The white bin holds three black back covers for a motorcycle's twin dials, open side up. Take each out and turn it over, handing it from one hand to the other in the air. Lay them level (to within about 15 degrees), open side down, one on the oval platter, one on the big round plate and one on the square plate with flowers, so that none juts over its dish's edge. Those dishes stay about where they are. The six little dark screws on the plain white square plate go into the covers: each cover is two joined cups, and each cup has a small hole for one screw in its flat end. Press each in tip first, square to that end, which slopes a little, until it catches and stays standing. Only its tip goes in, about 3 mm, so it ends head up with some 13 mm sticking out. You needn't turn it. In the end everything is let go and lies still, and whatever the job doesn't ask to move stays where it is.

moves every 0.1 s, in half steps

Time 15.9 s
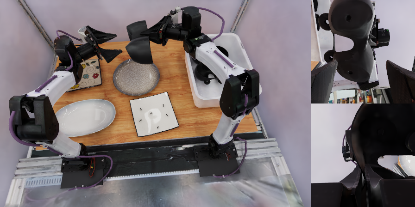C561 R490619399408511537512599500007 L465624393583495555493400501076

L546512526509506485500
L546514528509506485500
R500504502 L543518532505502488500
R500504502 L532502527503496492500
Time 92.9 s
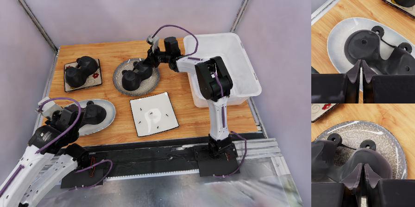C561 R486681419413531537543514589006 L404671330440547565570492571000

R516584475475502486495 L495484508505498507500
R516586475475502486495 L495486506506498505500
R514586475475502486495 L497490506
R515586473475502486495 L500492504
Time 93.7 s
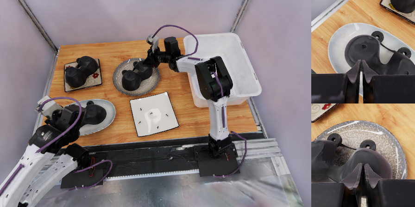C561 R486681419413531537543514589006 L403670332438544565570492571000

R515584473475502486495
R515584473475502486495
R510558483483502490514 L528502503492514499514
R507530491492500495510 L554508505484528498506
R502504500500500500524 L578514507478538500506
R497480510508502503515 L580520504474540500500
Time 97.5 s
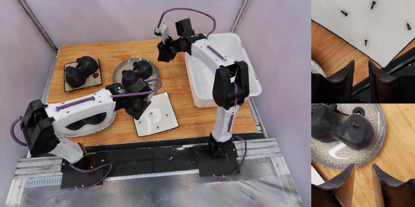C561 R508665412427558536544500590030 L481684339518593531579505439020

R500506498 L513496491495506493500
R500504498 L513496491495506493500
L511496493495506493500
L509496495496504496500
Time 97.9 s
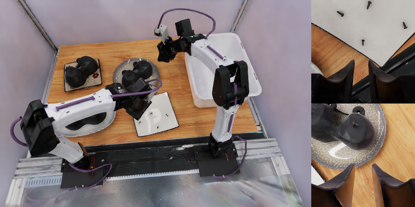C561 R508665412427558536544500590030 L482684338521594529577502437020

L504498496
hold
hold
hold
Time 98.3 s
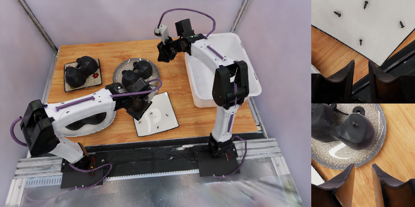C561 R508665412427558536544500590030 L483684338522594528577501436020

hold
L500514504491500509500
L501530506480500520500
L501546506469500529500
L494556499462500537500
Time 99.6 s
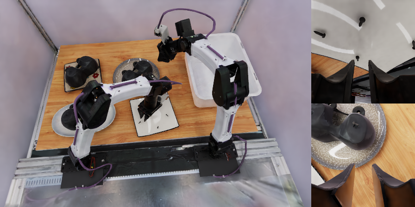C561 R508665412427558536544500590030 L487700341490599494575504434020

L477516490487498513500
L477520490487498513500
L477520492489498513500
L479518492489496511500
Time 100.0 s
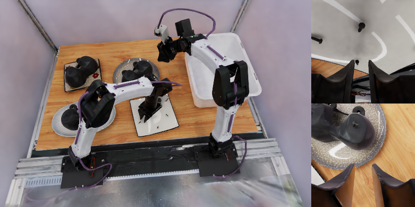C561 R508665412427558536544500590030 L487703341487599491574504433020

L478512494491496511500
L478506494491496509500
L480502494493496507500
L481500492493496507500
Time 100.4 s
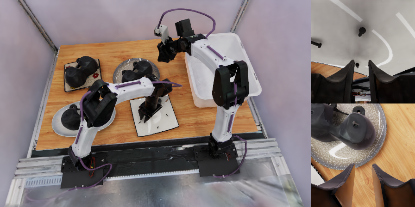C561 R508666412427558536544500590030 L487704341486599490575504434020

L481500492493498507500
L481500492493498507500
L481500492493498507500
L485500493493498505500
L490500495496498504500
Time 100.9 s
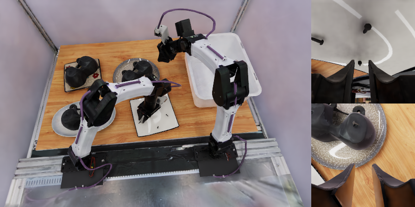C561 R508666412427558536544500590030 L485704340484598488575505434020

L494500495
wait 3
L496502500
L494502499
L492508499
L492514499
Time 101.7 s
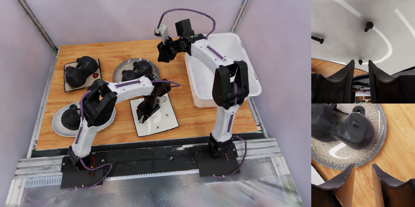C561 R508666412427558536544500590030 L484704340483598487576504435020

L492514499
L496510500
L500508502
L500508500
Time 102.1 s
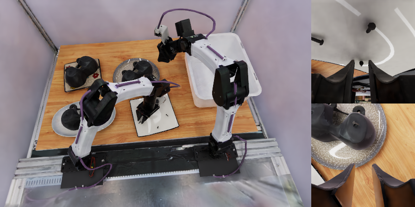C561 R508666412427558535544500590030 L483705340483598487576504435020

L498506500
L498506500
L498506500
L498504500
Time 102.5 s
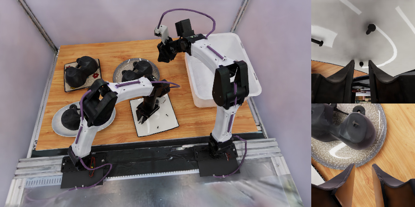C561 R508666412427558535544500590030 L483705340483598487576504435020

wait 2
L502500502502502500495
L502498504500502500495
L504498504
L504498502
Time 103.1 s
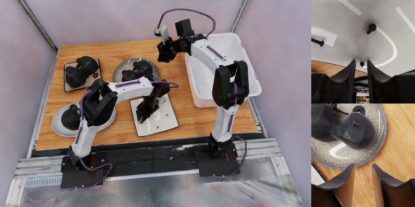C561 R508666412427558535544500590030 L483705340483598487575505434016

L504502502
L504504502
L504504502500500500494
L504504502500500498494
L504504502502500498495
L504504500
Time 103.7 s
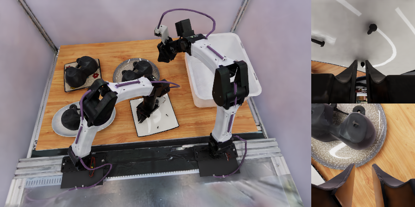C561 R508666412427558535544500590030 L483705340483598487575504434010

L504504500
L504504500
L504504500
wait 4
L500502500500498500490
L500502500500498500490
L500502500500498500495
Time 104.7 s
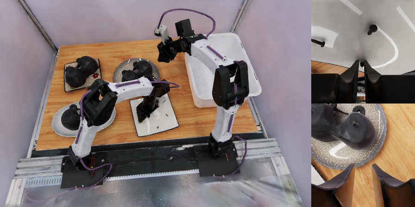C561 R508666412427558535544500590030 L483705340483598487575505434006

L500502498500500500495
L500502498500500500495
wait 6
R492502499507492491496 L500476500
R482504500514484479500 L500452500
R476506502521476468495 L492436499504494500495
R469502507530472463500 L484420500510490499495
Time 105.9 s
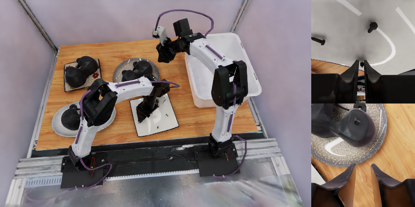C561 R507666412430562534539494592026 L483704340482597487575505434006

R465506507532468461500 L464414499522480498495
R473516506530470459500 L446412499534472497495
R477516510530470457500 L426422495542464498495
R477514514530470457500 L421436505546460498495
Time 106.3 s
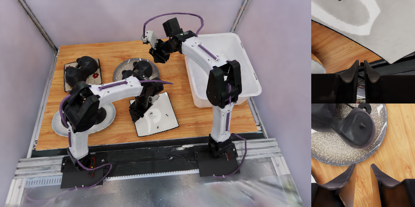C561 R502666411436570533523476595025 L475695337485599496581510443006

R475512514532468455500 L425448511550456499495
R475512512532468455500 L426454515552456499495
R477512510532468455495 L426454515552454499495
R477512510530470455495 L424452515554454499495
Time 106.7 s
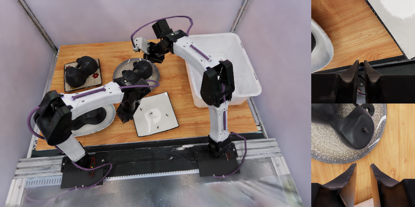C561 R497667411445577533503462592023 L463690335485598512590519461006

R477510512530470457495 L424450517554454499495
R475510514532470457500 L422452517554454499495
R475510512532468457500 L420452515554454501495
R475510512532468455500 L418454514554454501495
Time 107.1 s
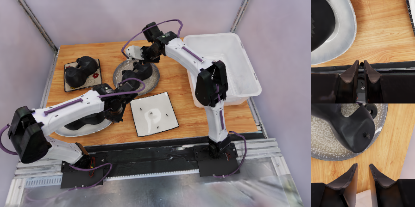C561 R493669411455582536482452586020 L453685333482594530596523483006

R475506514532468457500 L416452512554454503495
R474504516532470457500 L413452512552452503495
R474504516532470457500 L411452512552452503495
R474506516532470457500 L405452507552452505495
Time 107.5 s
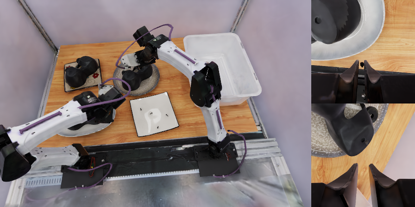C561 R489670411464584541461447575020 L443681333478586546597522507006

R471524525525476464495 L403452503550452507495
R471542535521482472495 L401450503550452507495
R479536536514488481500 L399450503550450507495
R485522529511494489500 L398452500549450509495
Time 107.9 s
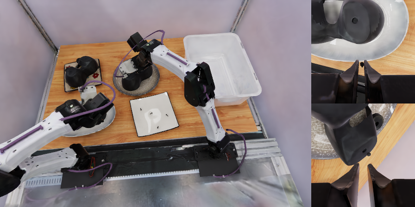C561 R486677412472586542447450568016 L431676333469576557594516530006

R486498523513496495500 L398450498549452509495
R484480521512496501500 L398450496549452509495
R484480521512496501500 L396448496549452509495
R482480518512496501500 L396448494549452511495
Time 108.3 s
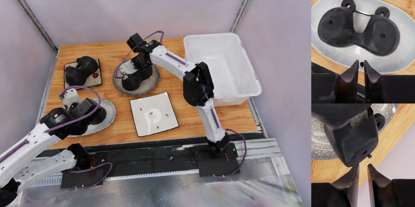C561 R486676413472586543446449567016 L420672332458564564586506551006

R484486517510498501500 L420458496537464512495
R489498509 L428460497535468511495
R494508501 L434462498531470511495
R498510498 L434462496531470511495
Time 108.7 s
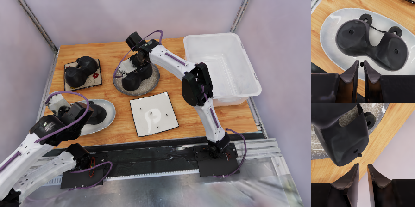C561 R484675415472584546445446564016 L411669330449555566578498563006

R500506498 L446462499527476509495
L461476504521482510495
L469488507515486509495
L473496508513490511495
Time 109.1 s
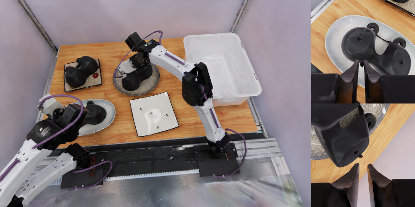C561 R484675415472584546445446564016 L407669330444550566573493568006

L475494508513492509495
L479492508513492509495
L479490508511492509495
L481492508511492509495
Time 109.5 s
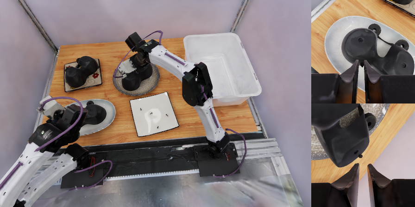C561 R484675415472584546445446564016 L406671331442548566572492569006

L481486506509492509495
L484482504509494507495
L485478505509494507495
L486478503507494507495
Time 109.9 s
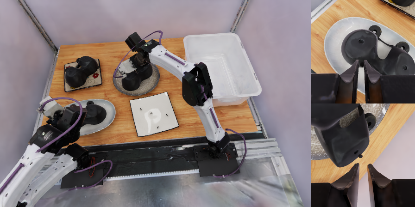C561 R484675415472584546445446564016 L405672331442547566572491569006

L486480503507494507495
L486480501505494509495
L486482501505494507495
L490484501505496507495
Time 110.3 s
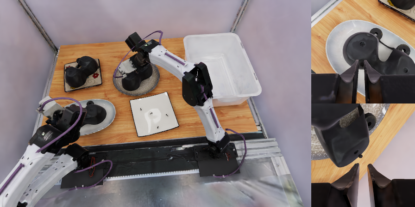C561 R484675415472584546445446564016 L404671331440545566571492570006

L494488501
L498490502
L500492502
L502494502
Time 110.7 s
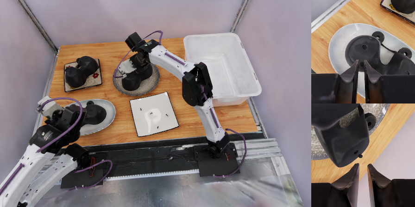C561 R484675415472584546445446564016 L403670331438543565570493571006

L504496502
L504496502
L504496500
hold
hold
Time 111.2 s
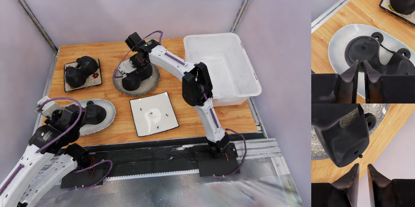C561 R484675415472584546445446564016 L403669332438543566570492571006

hold
hold
hold
hold
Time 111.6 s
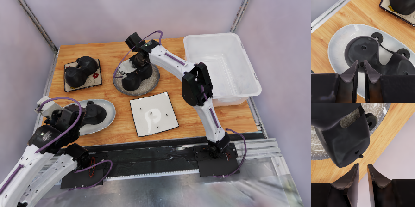C561 R484675415472584546445447564016 L403669332438543566570491571006

hold
hold
hold
R500510504493498509500 L482508522
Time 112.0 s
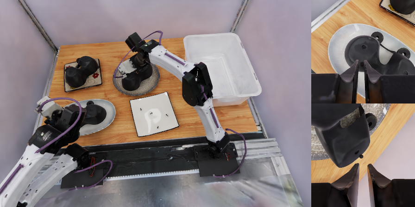C561 R484675415472584546445447564016 L403669331438543566570492571006

R499518506486496517500 L466512539
R499518508486496519500 L466514543
R495512510488496519500 L479518554500514500495
R493506513492498517500 L496516562500526500495
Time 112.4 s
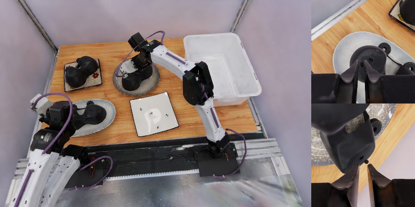C561 R484678415467585540447448567016 L396670334433543561563491577006

R487504509495498516500 L494516560500522500495
R487506507495496512500 L491518551500518500495
R489508507495498510500 L499516548500520500495
R495508508497498508500 L503514536502518500495
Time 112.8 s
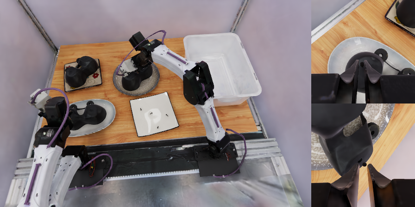C561 R483678415463585538449447567016 L393671340435544562566492575006

R495510512497500506500 L506516527504514500495
R495512512 L510522519504512500495
R495512512 L511528513502510500495
R495510512 L511530509502510500495
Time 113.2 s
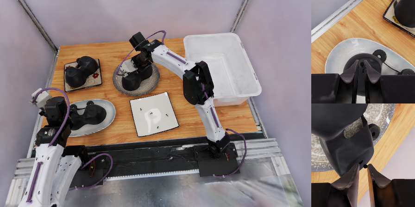C561 R483679415462585538449447568016 L393673341436544563567492574006

R495506512 L509528509502508500495
R495504512 L509522509504508500495
R495504512 L509516511504508500495
R495502512 L507510509504506500495
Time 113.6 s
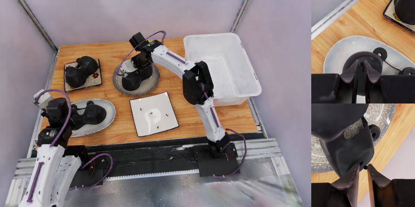C561 R482680415462585538449447568016 L394674341437544564568492573006

R497502512 L505508509504506500495
R497498510 L505510509504506500495
R497494506 L503510508
R498494502 L503508506
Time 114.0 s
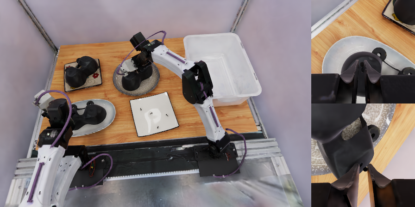C561 R482681417461584537450447568016 L394675341437543565568491572006

R498494500 L503504506
R498494500 L504500504
R498494500 L502502502
R498494500
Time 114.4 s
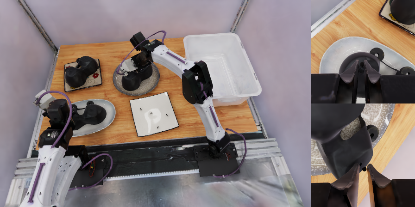C561 R482681417461584537450446568016 L395675342439542567570490571006

R500496498
hold
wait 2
R500498498 L496500498
R500496498 L494502495
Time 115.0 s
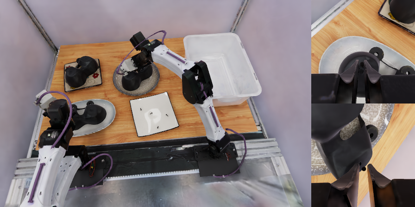C561 R482680417461584538450446568016 L395676342439543567571491570006

R500496498 L497506494
L501512494
R502496500 L504516496
R502496500 L504518498
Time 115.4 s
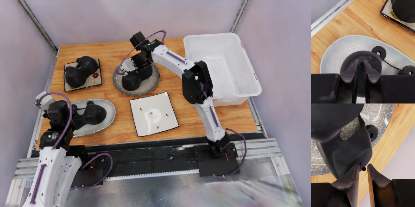C561 R482680417461584538450446568016 L394677341439543566570491571006

L504518498
L504516498
R500496500500500500485 L506520497
R500496500500500500485 L505522494
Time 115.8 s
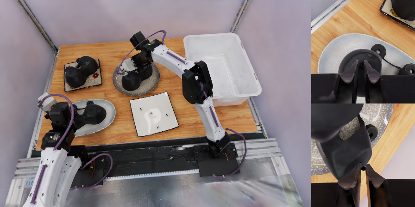C561 R482680417461584538450446568008 L395679342439542567571491570006

R500498498500500500491 L505530488492498499495
R502502498500500500495 L506540482486498497495
R502502498500500500495 L508544479482500496495
R502502498500500500495 L508544477480500496495
